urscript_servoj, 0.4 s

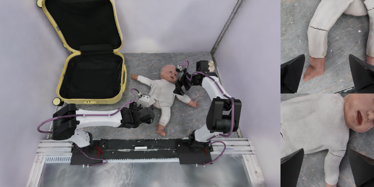R joints -5 88 63 -38 -43 -48, 340 -234 126, 37 65 -66, 83 -55 -7, 87. L joints -75 88 55 -26 -38 -45, 172 -6 96, 70 -24 -68, -32 -95 0, 82. Camera -181 -8 937, 50 1 -86, 0 -100 -1
servoj([-0.0867, 1.5318, 1.0938, -0.6689, -0.7468, -0.8447]) # right
rq_move(2) # right
servoj([-1.3079, 1.5314, 0.9651, -0.4513, -0.6620, -0.7865]) # left
rq_move(15) # left

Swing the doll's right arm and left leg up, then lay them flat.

servoj([0.1252, 1.7107, 1.3785, -0.7238, -0.5882, -0.6536]) # right
rq_move(0) # right
servoj([-1.3762, 1.6545, 1.1106, -0.5086, -0.7044, -0.8470]) # left
rq_move(14) # left
